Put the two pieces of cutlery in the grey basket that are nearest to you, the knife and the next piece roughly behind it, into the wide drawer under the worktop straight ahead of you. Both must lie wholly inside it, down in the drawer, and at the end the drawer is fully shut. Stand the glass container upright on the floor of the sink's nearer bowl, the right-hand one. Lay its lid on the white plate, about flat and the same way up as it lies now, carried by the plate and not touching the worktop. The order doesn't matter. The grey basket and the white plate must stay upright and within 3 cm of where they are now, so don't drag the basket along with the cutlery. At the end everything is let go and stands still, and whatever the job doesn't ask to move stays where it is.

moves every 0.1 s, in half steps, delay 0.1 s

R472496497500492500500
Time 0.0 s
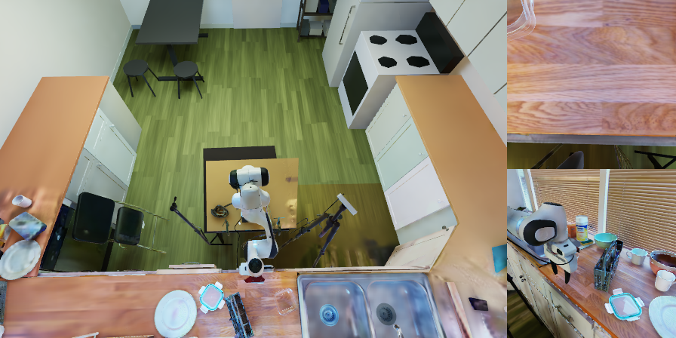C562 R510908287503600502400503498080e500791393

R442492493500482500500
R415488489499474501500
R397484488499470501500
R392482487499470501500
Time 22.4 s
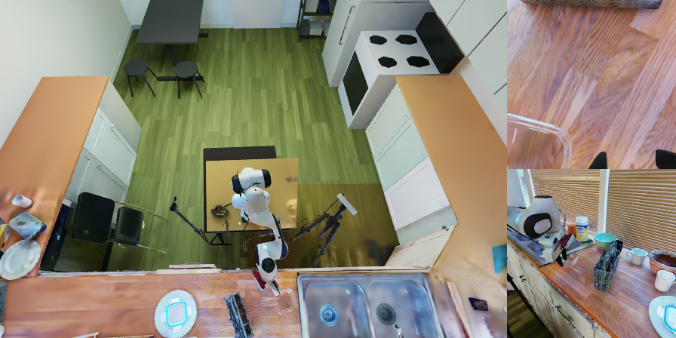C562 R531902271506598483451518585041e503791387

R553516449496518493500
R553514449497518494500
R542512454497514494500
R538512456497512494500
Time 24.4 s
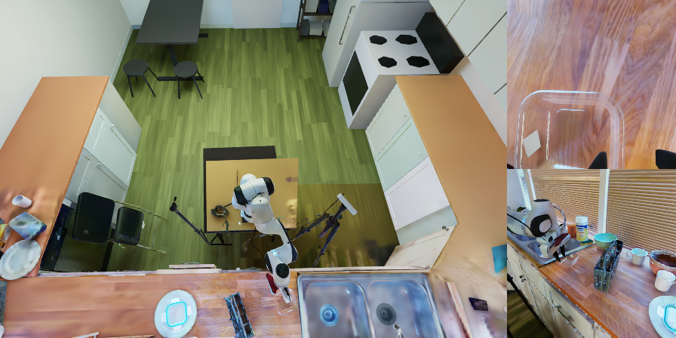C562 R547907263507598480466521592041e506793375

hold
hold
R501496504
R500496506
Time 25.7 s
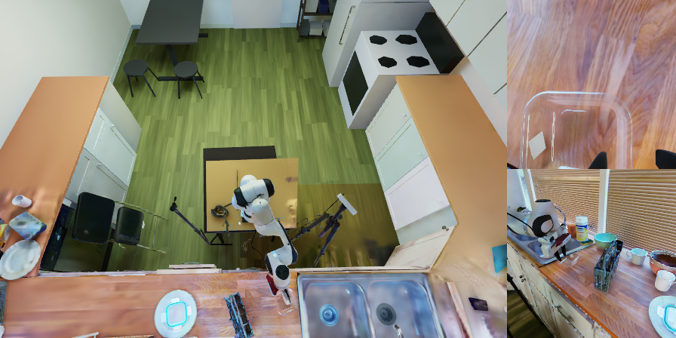C562 R548907261507598479466522592041e507794373

R497502506
R497502506
R497502506
R497502503
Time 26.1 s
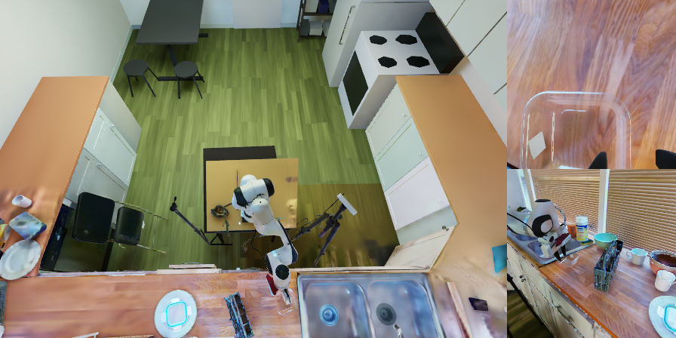C562 R548907261508598479467522592041e506793373

hold
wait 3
R504520496
R510540493
R511554489
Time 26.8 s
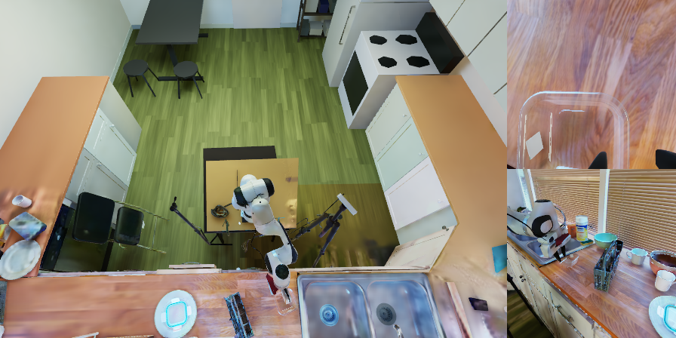C562 R548907262507598480467521592040e506793373

R513562482
R513558479
R513552476
R510544476
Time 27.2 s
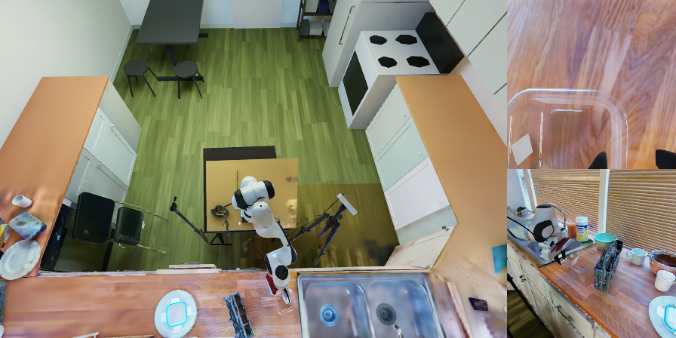C562 R548913262508598481467521592040e507794370

R508538477
R508534477
R508532477
R508530477
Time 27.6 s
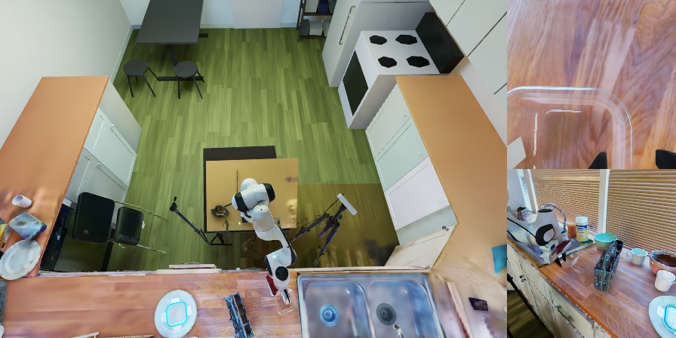C562 R549918262508598481467521592040e507795367

R508526477
R507526476
R508520477
R507518479
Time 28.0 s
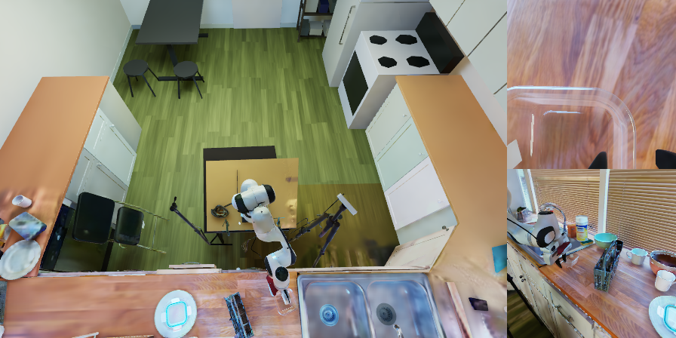C562 R549920261508598481467521592040e508796365

R507514479496500501460
R507512479496500501460
R507512479496500501474
R507514484499500501492
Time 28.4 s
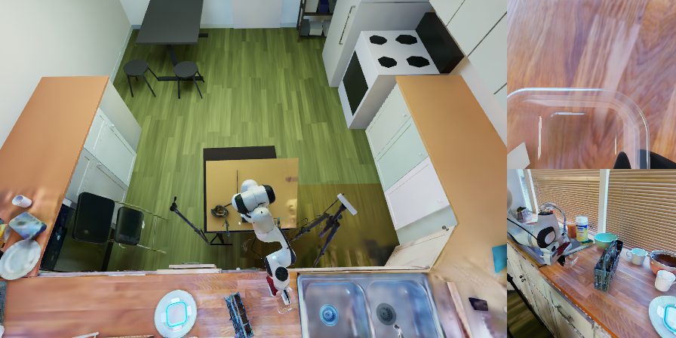C562 R549920261508598480467522592009e508796364

R507514484499500501492
R506514489501500501492
R506514491
R504514496
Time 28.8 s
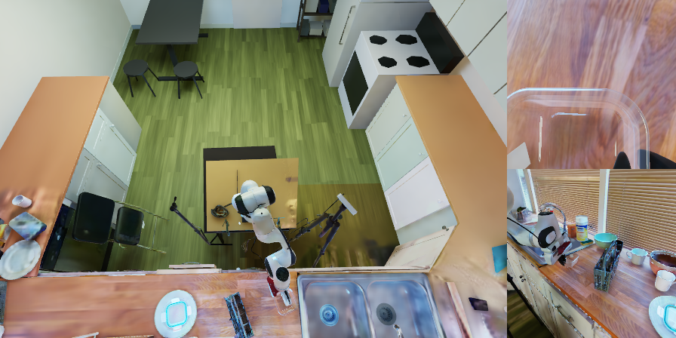C562 R549920259507597478467523592009e508797363

R500500500500500500492
R500500500
R500498503
hold
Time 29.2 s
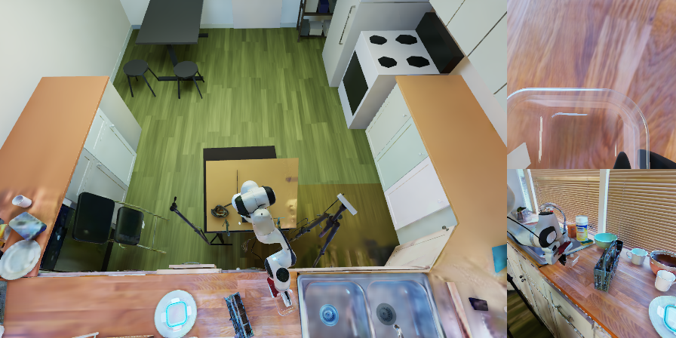C562 R550920258507597478467523591009e508797363

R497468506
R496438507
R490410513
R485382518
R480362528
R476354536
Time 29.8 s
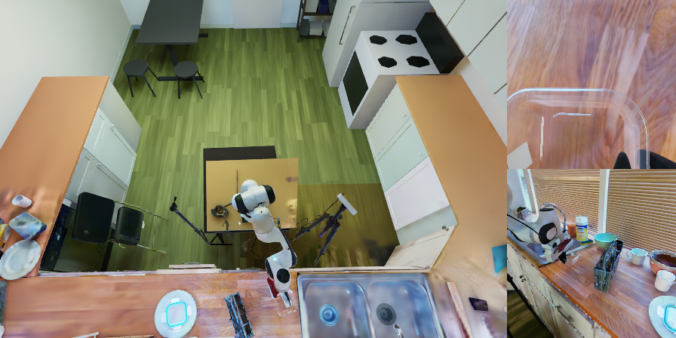C562 R549915258506598479468522592009e507796366

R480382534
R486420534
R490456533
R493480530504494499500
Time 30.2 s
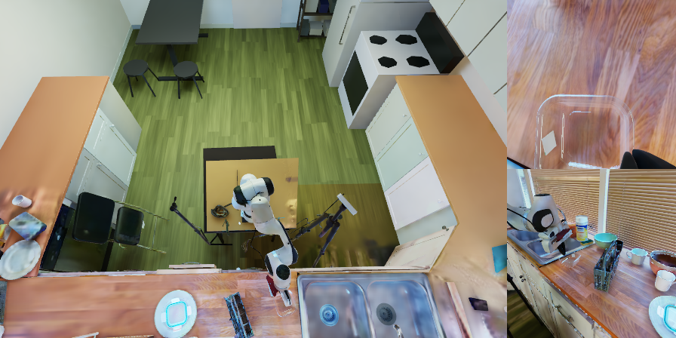C562 R547900258506597476469524592000e506793375

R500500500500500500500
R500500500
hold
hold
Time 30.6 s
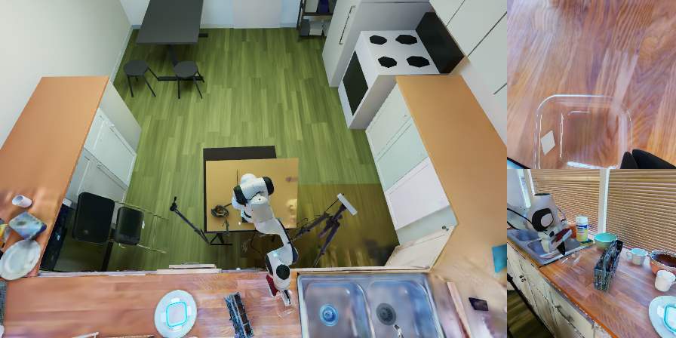C562 R547900259506597477469524592000e506793375

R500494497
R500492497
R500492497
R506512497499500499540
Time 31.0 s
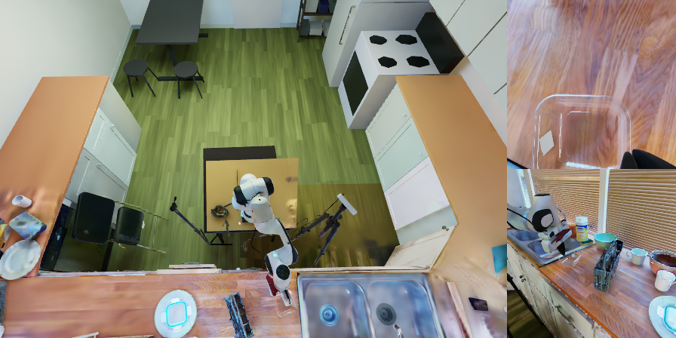C562 R547901259506597477469523592000e506793375

R510532499501500499540
R513552499501500499529
R516568498504502499509
R513576496
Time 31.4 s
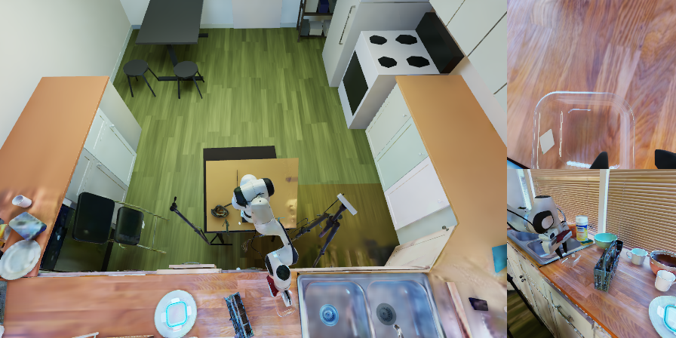C562 R548904258507597477469524592039e506794373

R508572494
R507558493
R504548493
R501536493
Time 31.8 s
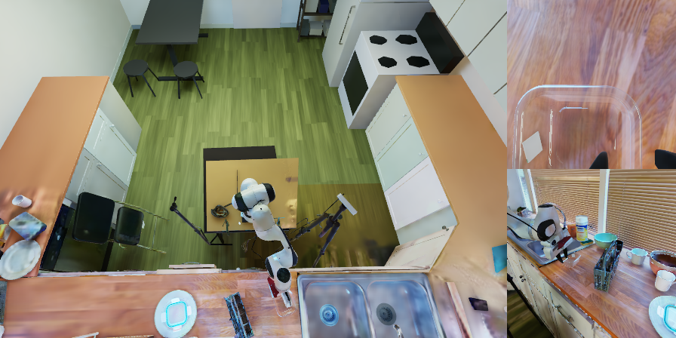C562 R550913257507597479469522593039e507796366

R501530493
R500526494
R500524494
R499524493
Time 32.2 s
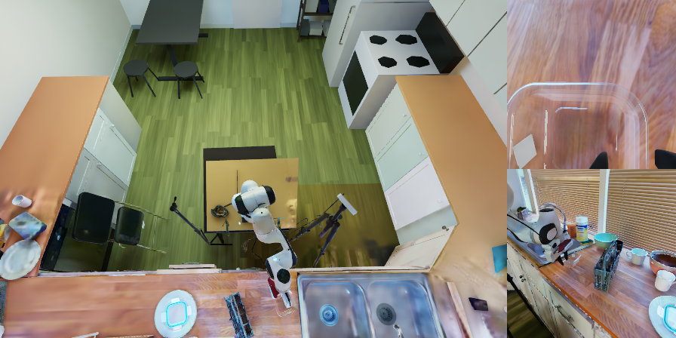C562 R550918257507597479469522593039e508797363

R499518493
R499516493
R499514493
R499510493
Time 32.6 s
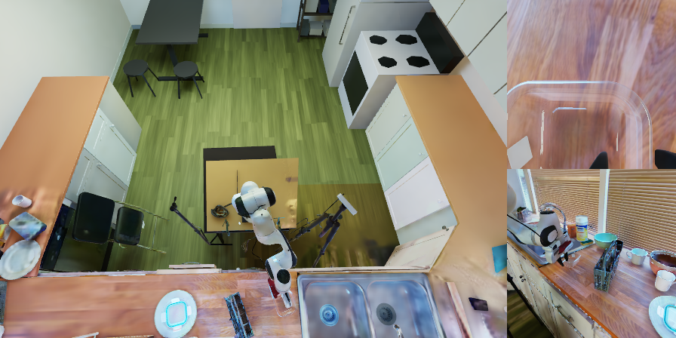C562 R550920257507597479469522593039e508797362

R497508494
R497506494
R497504494
R497504494
R497504494
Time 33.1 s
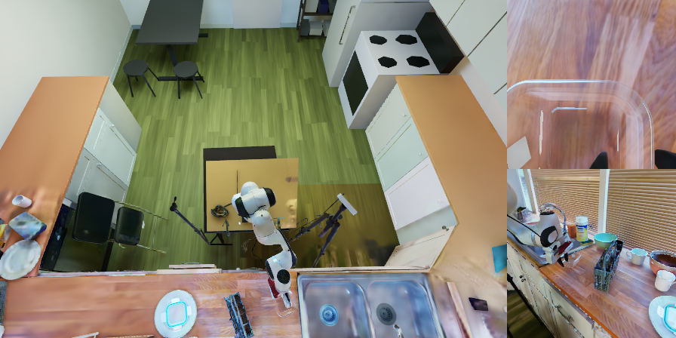C562 R550921257507597479469522593039e508798361

R497504494
R499504496
hold
hold
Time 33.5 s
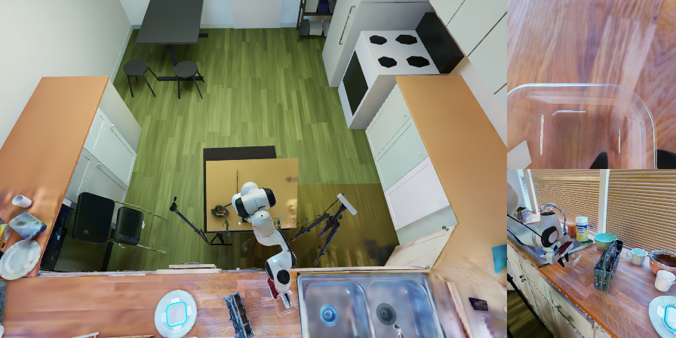C562 R550921256507597479470522593039e508798360

hold
hold
R501498501500500500461
R501498501500500500461
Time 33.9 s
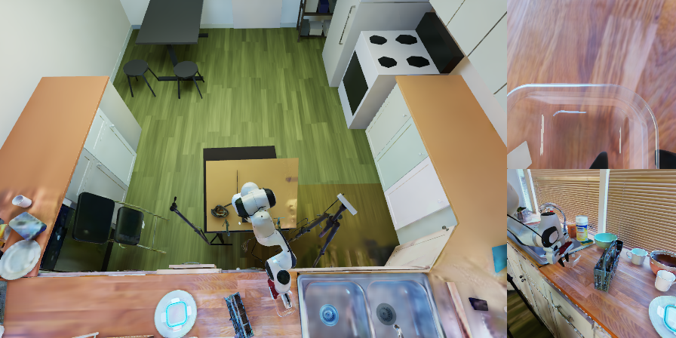C562 R550921256507597479470522593032e508798360

R501498501500500500475
R501498501500500500492
R500498503500500500492
R500498503500500500492
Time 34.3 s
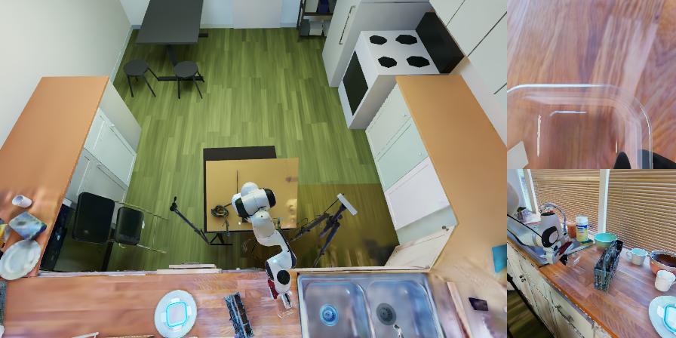C562 R550921256507597478470523593009e508798361

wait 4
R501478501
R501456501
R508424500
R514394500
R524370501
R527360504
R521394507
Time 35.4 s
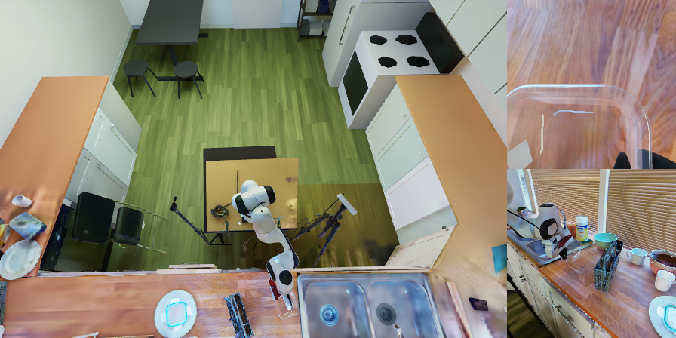C562 R552910254506597478470523593007e508796365

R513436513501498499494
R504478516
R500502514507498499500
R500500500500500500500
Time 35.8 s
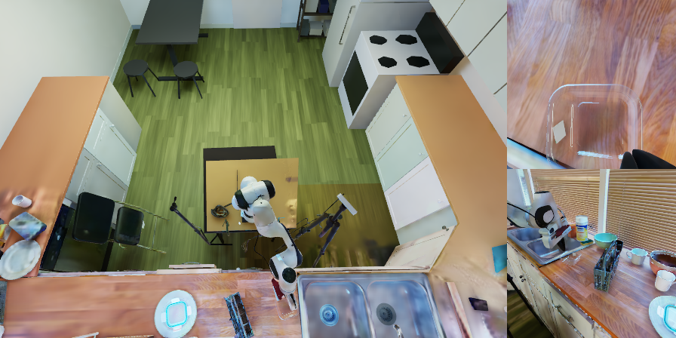C562 R554898253506597475470526592000e508794371

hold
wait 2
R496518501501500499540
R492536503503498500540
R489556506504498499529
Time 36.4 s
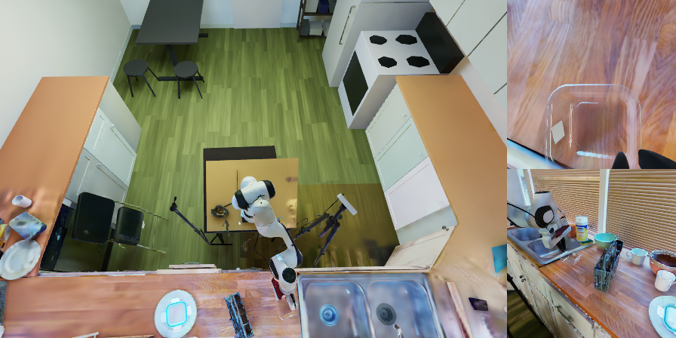C562 R554899254506597476470525592021e508794370

R484568504504498499509
R486574500
R487574496504498499500
R493572490
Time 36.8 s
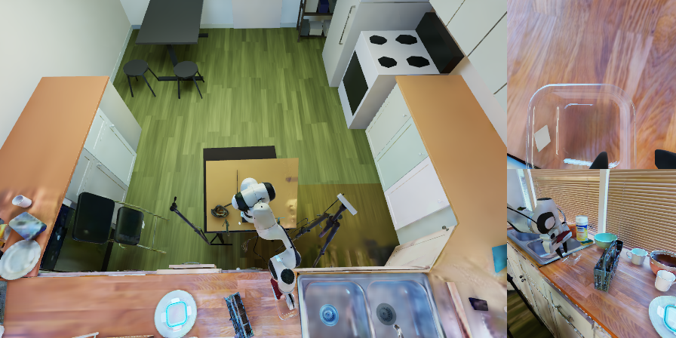C562 R553907255506597478471523593039e508795367

R494566486
R496552484
R496544484
R497536486
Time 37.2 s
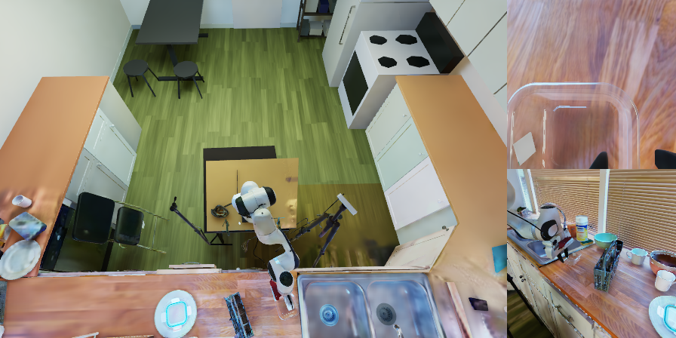C562 R552916254507598480471521593039e509797362

R497530486
R497528486
R497526486
R497522486
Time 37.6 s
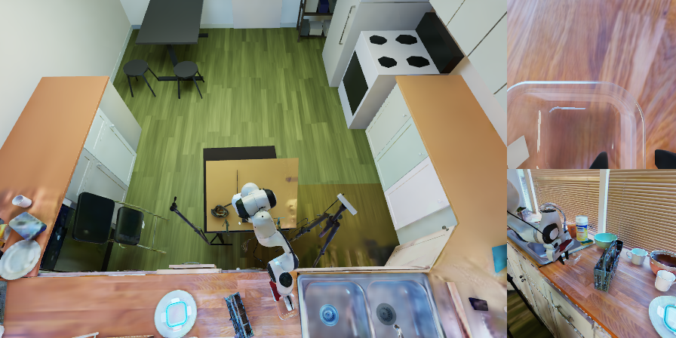C562 R552920254507598480470521593039e509799359

R497520486
R500518486
R500516486
R500514486
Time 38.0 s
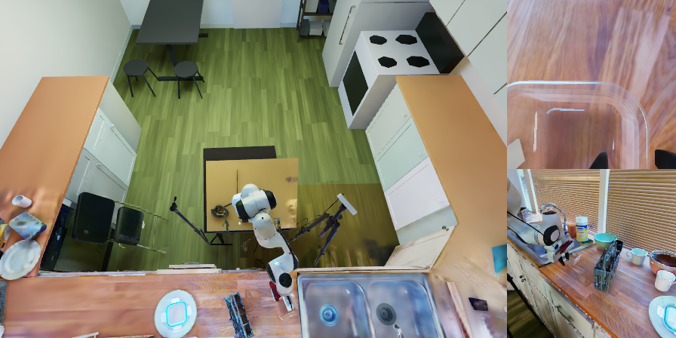C562 R552922254507598480469521593039e509799358

R499512487
R499510487
R499508487
R499506487
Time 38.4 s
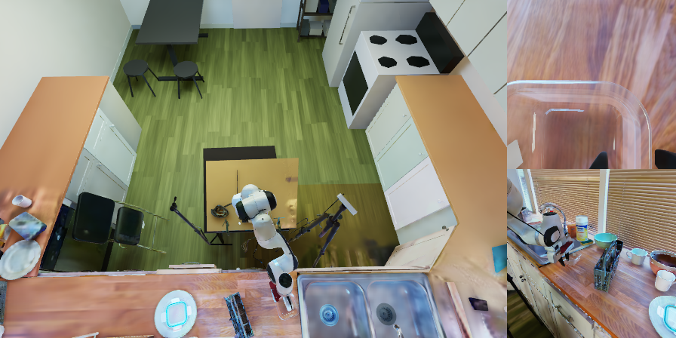C562 R552923253507598480469521593039e509800357

R499506487
R499506490
R500504494
R501502496
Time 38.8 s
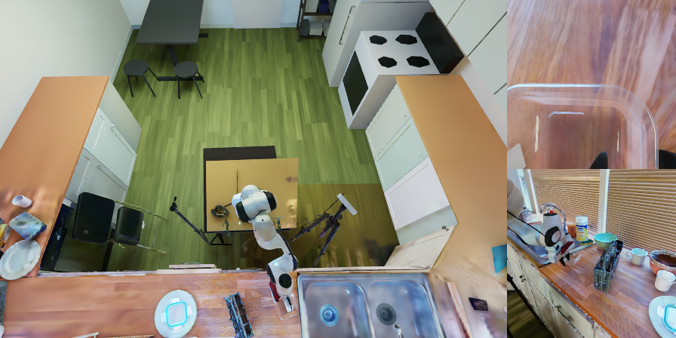C562 R552923252507598479470522593039e509800356

hold
hold
hold
hold
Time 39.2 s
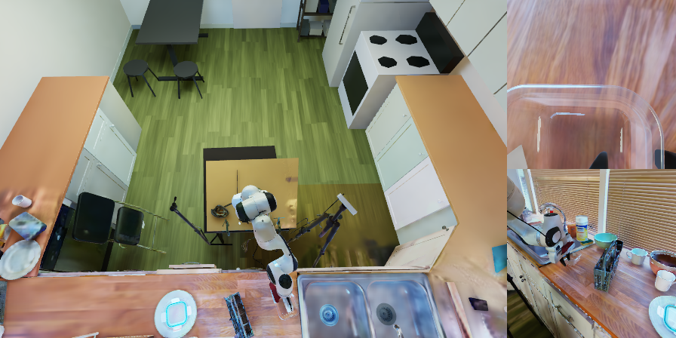C562 R552924251507598479470522593039e509800355

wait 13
R500500503500500500461
R500500503500500500461
R500500503500500500475
R497500503500500500492
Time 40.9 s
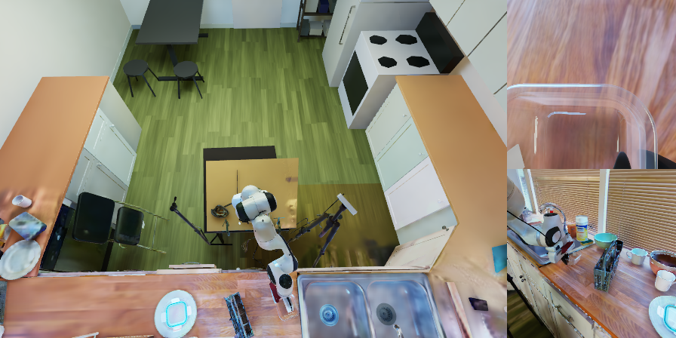C562 R552923251507598479470522593009e509800355

R499500504500498500492
R499500504500498500492
hold
hold
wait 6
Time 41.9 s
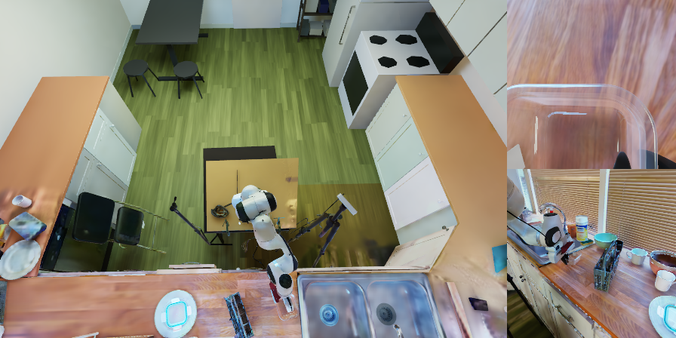C562 R552923252507598479470522593009e509800356

hold
hold
R499496499
R500492497
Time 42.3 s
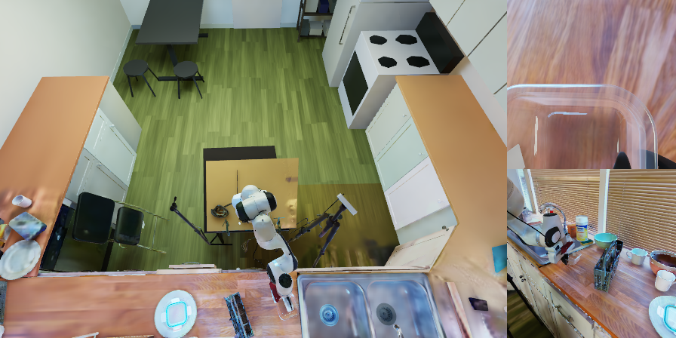C562 R552923252507598479469522592009e509800356

R500490497
R500486497
R500482497
R500478497
R500478497
R500478497
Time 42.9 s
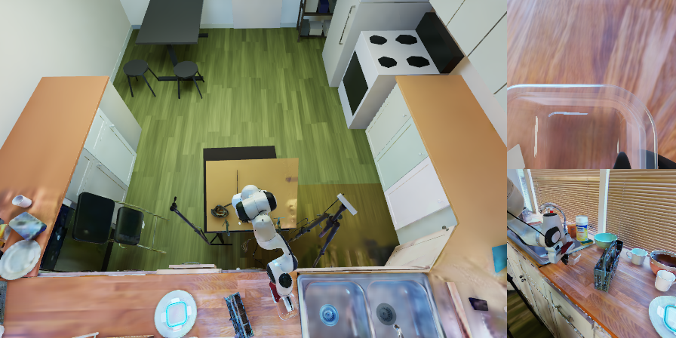C562 R552923252507598479468522592009e509800356

R501480496
R501480496
R501482496
R503486494
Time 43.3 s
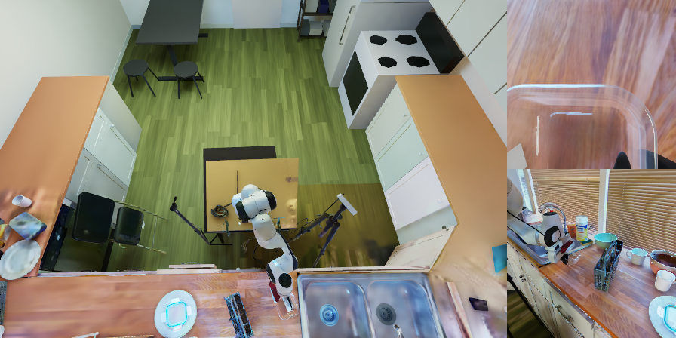C562 R552922252507598479469522592008e509800357

R503492494
R503498494
R503502494
R503504494
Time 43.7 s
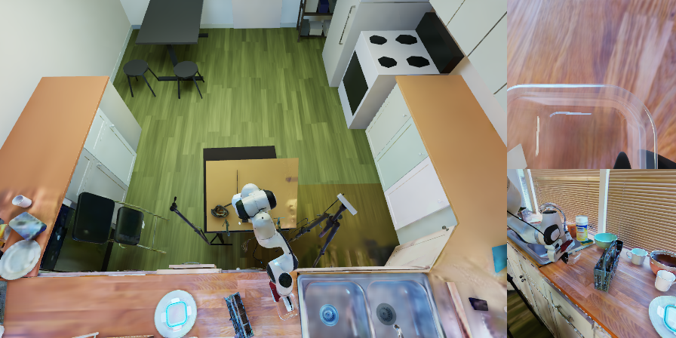C562 R552920252507598479469522592009e509799358

R503504494
R503504494
R500504494
R501504496
R501504496
R501506496
R503506497
R501504499
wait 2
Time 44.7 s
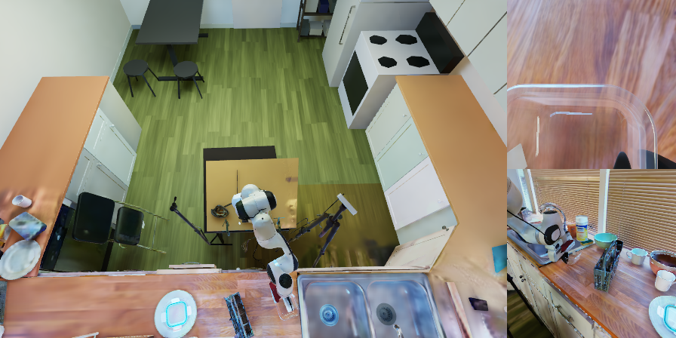C562 R552921252507598479469522593009e509799357

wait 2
R500494500
R500488500
R499480501
R499472501
R497464506
R496456507
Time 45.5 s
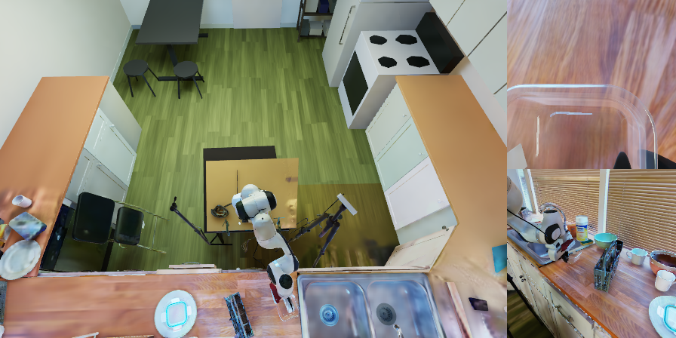C562 R553919251507597479469522592009e509799357

R496448510
R497446511
R496446513
R496448513
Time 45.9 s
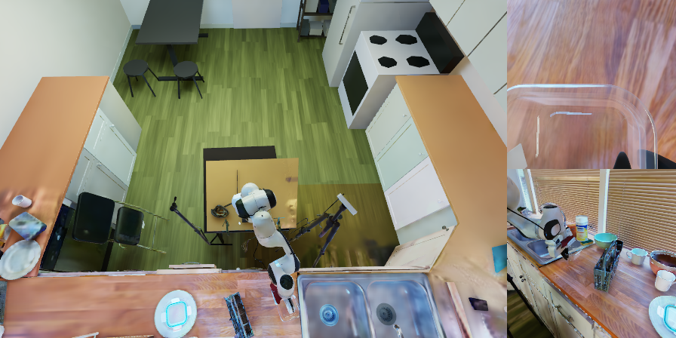C562 R553914250507598479469522592009e509798359

R499456513
R499462513
R499474513
R497482511
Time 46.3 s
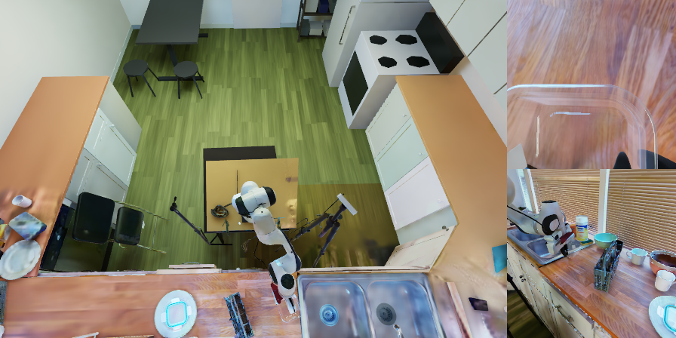C562 R554909250507597479469522592009e509797362

R496488510
R496490510
R496490510
R496490510
R494490509
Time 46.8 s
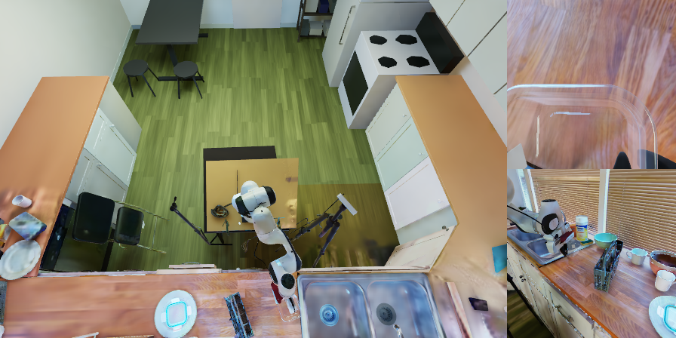C562 R554908251507598479469522592009e508797363

R496492507
R496496507
R497500506
R497504506
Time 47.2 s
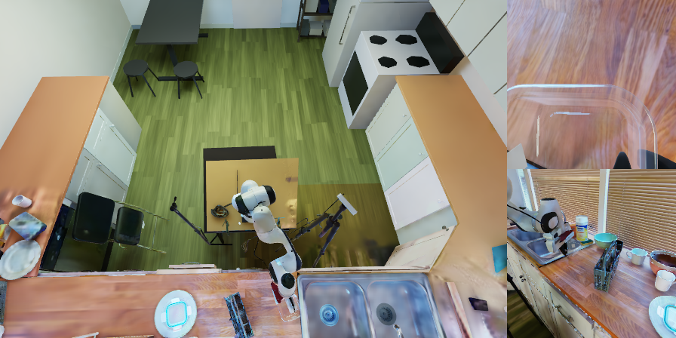C562 R554906251507598479469522592009e508797364

R499506504
R499504504
hold
hold
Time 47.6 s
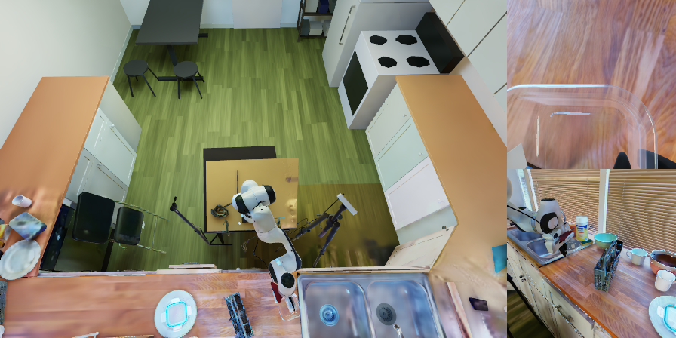C562 R553907252507598480469521593009e508796364

hold
R501498496
hold
hold
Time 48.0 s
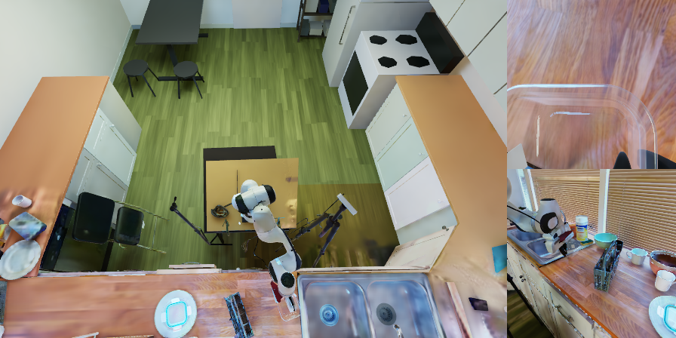C562 R553907252507598479469522593009e508796364

hold
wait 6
R507502499
R514502497500498500492
R528502494500496500492
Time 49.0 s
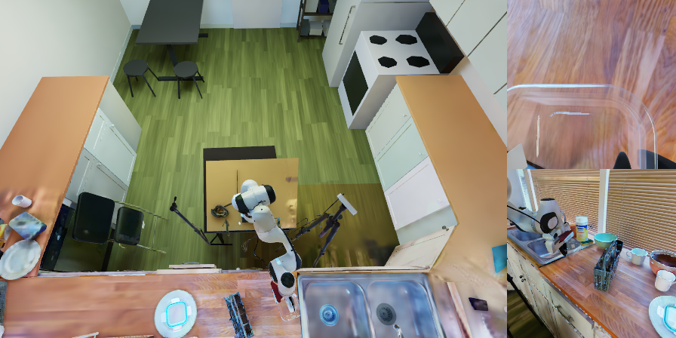C562 R554907252507598479469522592009e508796364

R540502491500494500492
R554500486500490500492
R566500478500488500492
R580502473500484500492
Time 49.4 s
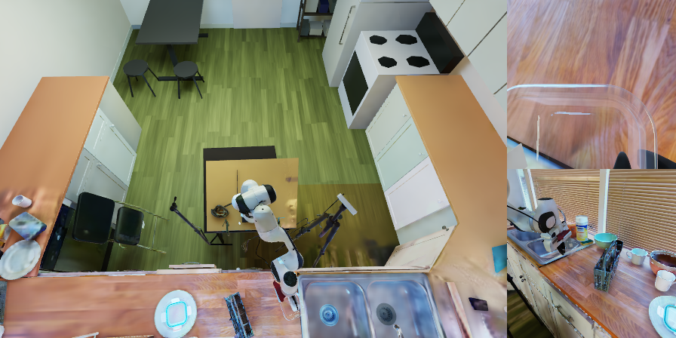C562 R558906253508597479466523591009e509797364

R590504468501482501492
R596506465503480503492
R597506464503480503492
R596506465504480504492
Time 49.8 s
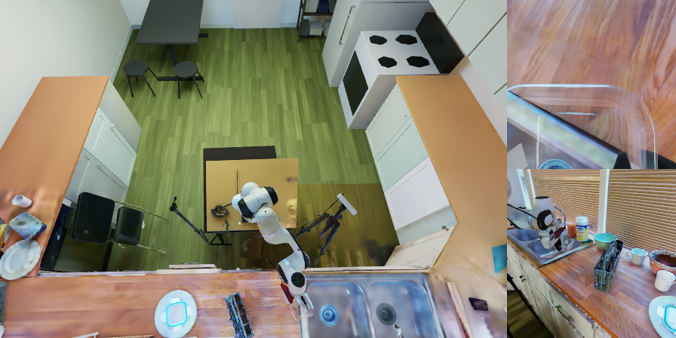C562 R571905251511597478459525588009e512798360

R595506464503480506492
R595504464503480506492
R595504464503480506492
R595504464503480506492
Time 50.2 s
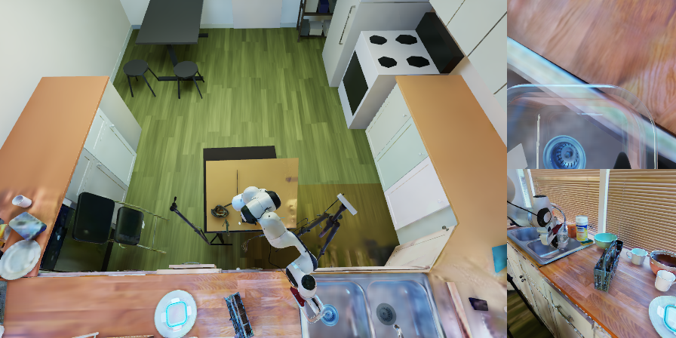C562 R585905249514597479450525583009e516802355

R595506464503480506492
R593508463503480506492
R593510463503480506492
R592520461503482506492
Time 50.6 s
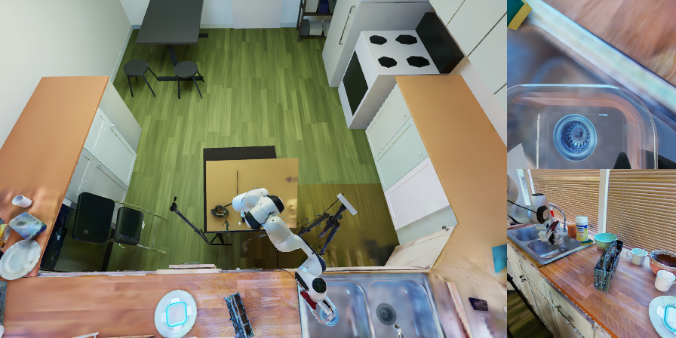C562 R599904247515597481441525577009e521807349

R590528460503482506492
R585544457504484504492
R579558457504486504492
R565574457503488506492
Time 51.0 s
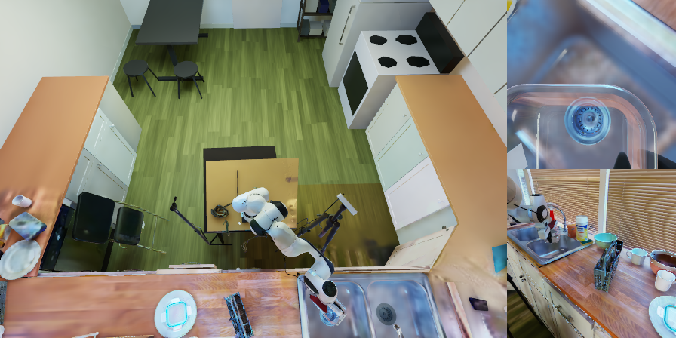C562 R613906244517597482434524571009e527814343

R553586457503492506492
R538596459501494504492
R525600460
R515602459
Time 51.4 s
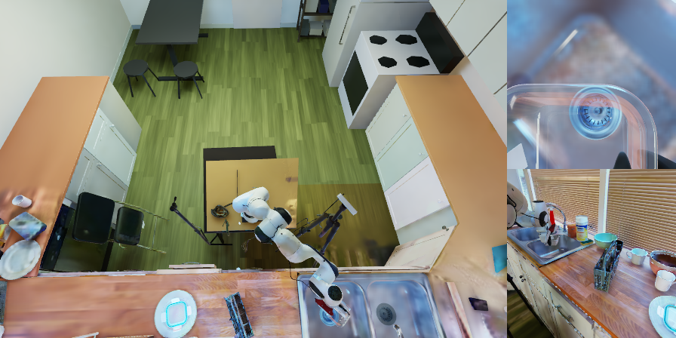C562 R621917242517597485431523568009e533823336

R510602459
R510602459
R510604462
R511604463
